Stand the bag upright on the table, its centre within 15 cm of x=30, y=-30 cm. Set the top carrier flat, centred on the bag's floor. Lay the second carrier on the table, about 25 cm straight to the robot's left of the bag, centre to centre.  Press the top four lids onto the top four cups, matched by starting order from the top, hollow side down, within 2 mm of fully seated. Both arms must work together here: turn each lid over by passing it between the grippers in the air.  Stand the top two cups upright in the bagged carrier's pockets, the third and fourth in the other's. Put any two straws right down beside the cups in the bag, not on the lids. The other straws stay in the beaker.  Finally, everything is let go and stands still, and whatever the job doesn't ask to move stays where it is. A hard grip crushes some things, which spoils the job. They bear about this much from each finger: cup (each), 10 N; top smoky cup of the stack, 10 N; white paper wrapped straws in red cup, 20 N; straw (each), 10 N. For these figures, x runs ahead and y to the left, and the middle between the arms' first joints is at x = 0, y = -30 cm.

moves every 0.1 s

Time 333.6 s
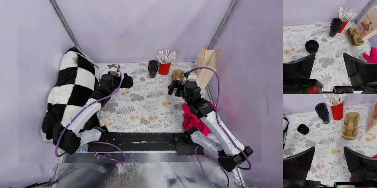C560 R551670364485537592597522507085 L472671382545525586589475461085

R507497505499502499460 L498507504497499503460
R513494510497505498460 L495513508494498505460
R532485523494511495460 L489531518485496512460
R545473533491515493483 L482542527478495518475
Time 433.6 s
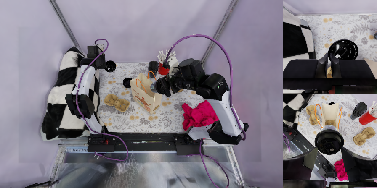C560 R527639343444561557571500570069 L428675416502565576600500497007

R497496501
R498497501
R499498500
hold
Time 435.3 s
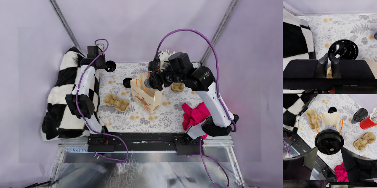C560 R517640354444562556571500570069 L428675416502565576600500497007

R456500545503500502490
R457499543503500502490
R469509531499500499490
R480521519496500495490
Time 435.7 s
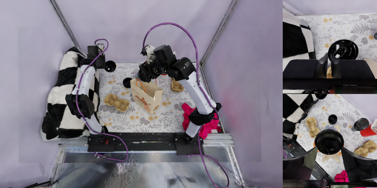C560 R504642367444562556571500570068 L428675416502565576600500497007

R491533509492500491490
R496538504490500489490
R499543501488500487490
R501546500486500485490
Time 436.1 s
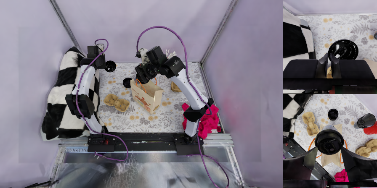C560 R501653371450571550571501570068 L428675416502565576600500497007

R503547498485500484490
R505546496485500484490
R510545491485500484490
R515543487484500483490
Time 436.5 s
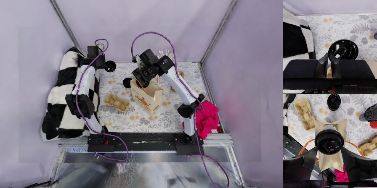C560 R500665372459582540571501570068 L428675416502565576600500497007

R521538481484499483490
R527537476484499482490
R531534472484499482490
R535533469483500482490
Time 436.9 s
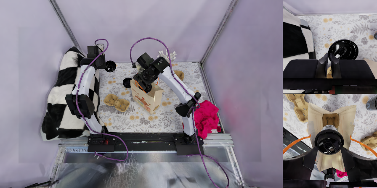C560 R504675368471591529571501571068 L428675416502565576600500497007

R534530472485500484490
R531526476488500487490
R528523480490500489490
R524519483493500492490
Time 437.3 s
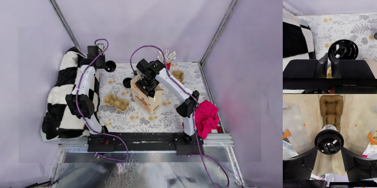C560 R509686362482597517570501571068 L428675416502565576600500497007

R520518488496500495490
R517519492498500497490
R515520495
R513520497
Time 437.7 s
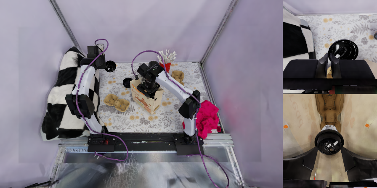C560 R512694360486598513570500571068 L428675416502565576600500497007

R511521498
R510521498
R509520498
R508520498502501501490
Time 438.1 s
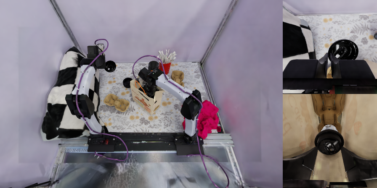C560 R513702360486598513570500572068 L428675416502565576600500497007

R508518497
R508516497502501502490
R507512497502501502490
R507510497502501502490
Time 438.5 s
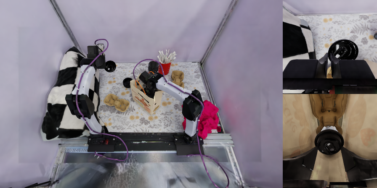C560 R513709360484598515570500572068 L428675416502565576600500497007

R508506497
R509503496
R509501496
R510501495
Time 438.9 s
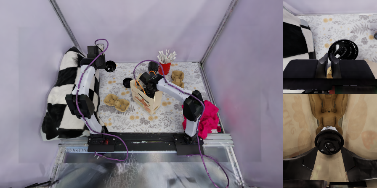C560 R513710361483597517570500572068 L428675416502565576600500497007

R510501494
R510501494
R510501494
R510501495
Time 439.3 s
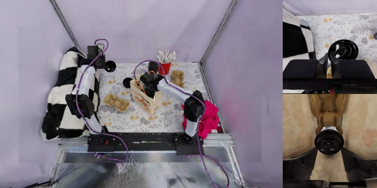C560 R513710360482597517570500572068 L428675416502565576600500497007

R508500495
R506501496
R505501496
R505501496
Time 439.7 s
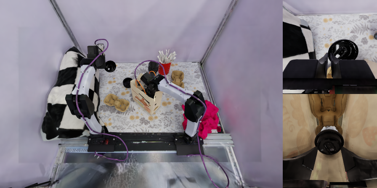C560 R514710360482597517570500571068 L428675416502565576600500497007

R504501496
R504501496
R503500497
R502500498
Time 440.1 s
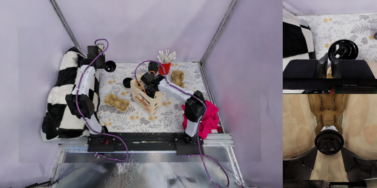C560 R514710360483597517570500571068 L428675416502565576600500497007

R502500499
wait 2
R501500500500500500514
R500500500500500500512
R500500500500500500512
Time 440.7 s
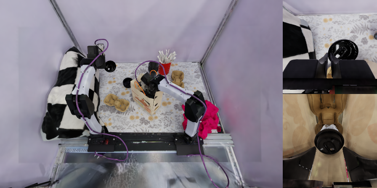C560 R516710359484598515570501571079 L428675416502565576600500497007

R498500502
R497500503
R497500503
R497500503
R497499503
R497499503
R498495502
R499490501
R499482500
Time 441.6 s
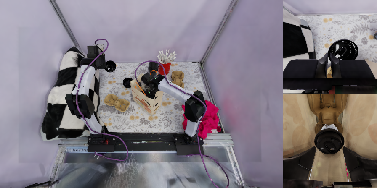C560 R516710359484598515570501571080 L428675416502565576600500497007

R500473499
R498466498503499503500
R496463497504499503500
R496460495503499503460
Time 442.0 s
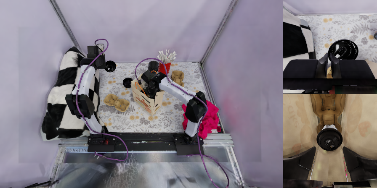C560 R515704359482597517570500571075 L428675416502565576600500497007

R495456495502499502460
R495451497502500502460
R495450495501500501465
R490447497503500503469
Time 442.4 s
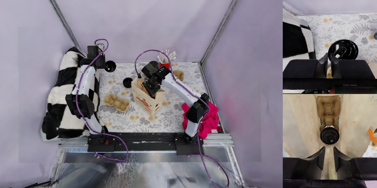C560 R513689361477595522570500571023 L428675416502565576600500497007

R485447499505500505484
R481449503509500509500
R480450506512500513500
R485448504515501515500
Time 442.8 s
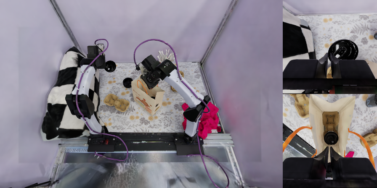C560 R508671363466588533570500572004 L428675416502565576600500497007

R488442503518501518500
R492429500522501522500
R495417498525500526500
R495417499525500527500 L508496501503501497493
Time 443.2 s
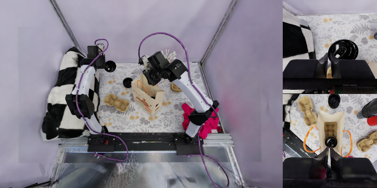C560 R508654362452574547570499571004 L428675416502565576600500497007

R492424502524500525500 L516491502506502494493
R487437508521500523500 L538480505513506485493
R482448513519500520500 L556470506519508477493
R480453515518500520500 L575459506524512470493
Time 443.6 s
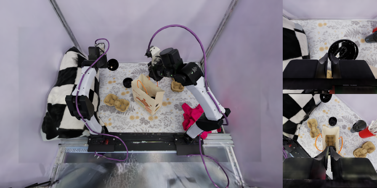C560 R508637362440553560570499571004 L436672418512556582599489493007

R480452515518500520500 L584448508527515465493
R487453529514504525500 L585444510527517461493
R494452542510507531500 L584443510525518458493
R502460565501509539540 L582445507520520455493
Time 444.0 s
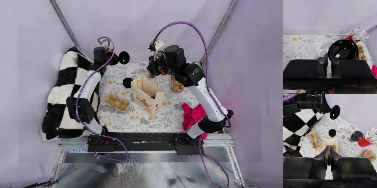C560 R506629368435538566572503569004 L457661421535531588590464477007

R508467582494509544540 L581446503516522453493
R508471587490504549540 L576452501508523451493
R504476588488498551540 L571464501501524451493
R500483579485491552539 L563474498492525452493
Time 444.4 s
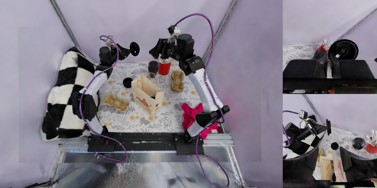C560 R516625399436516575573544552071 L480646423560496580556431455007

R500482570484487552524 L557474496487525453493
R501480558482484551500 L549470492483525455493
R503478549481482549500 L544463490481525456493
R497475533485483542500 L537465489480523460493
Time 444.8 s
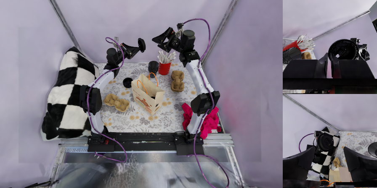C560 R521628422429502571542582539084 L495642424570481568513408462007

R493472519489484535500 L531471490478522464493
R483472501496487523500 L523481492481518473493
R476472492502490515500 L517488494485514480493
R477476489505493508500 L511492496491509487493
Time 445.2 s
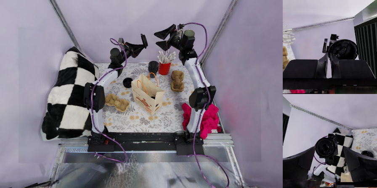C560 R521626426426494567520593531084 L501637422574474561485404477007

R478482491506495505500 L507494496495506492493
R484487494505496503500 L506496497498504496493
R491489497505498502500 L506498498499502498493
R494490498505499502500 L506499499
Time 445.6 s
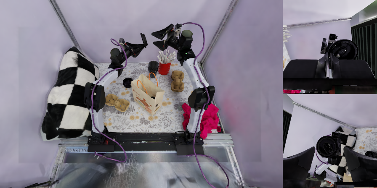C560 R516624424424491564516593533084 L501636422575472560478404482007

R494490498505499502500 L506500499
R494490499505499502500 L505501500
R494491499504499502500 L503502500
R494493499504499501500 L501503502
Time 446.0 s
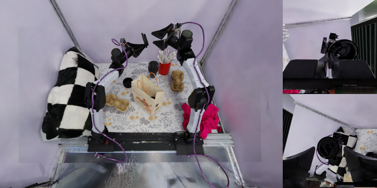C560 R516623424424489563515592535084 L503635421576471559478404482007

R495495500
R498497501
R500499502
R501500503
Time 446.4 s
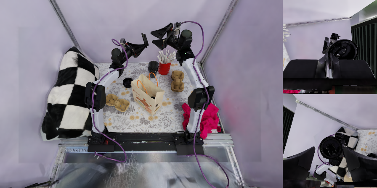C560 R515621423423487562514592538084 L503636421576472559478404482007

R501502503
R501502502
R501502501
R501502501
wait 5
R499502500
R498502501
R494503500499499500500
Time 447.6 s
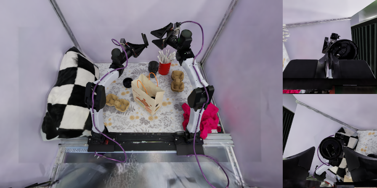C560 R515622424423486563514592538084 L503636422575471559478404482007

R491504500
R487505498
R483505497
R483504496
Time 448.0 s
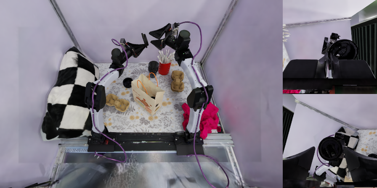C560 R512622424423487562514592537084 L503636422575471559478404482007

R485505497
R489505498
R492506500
R495506500
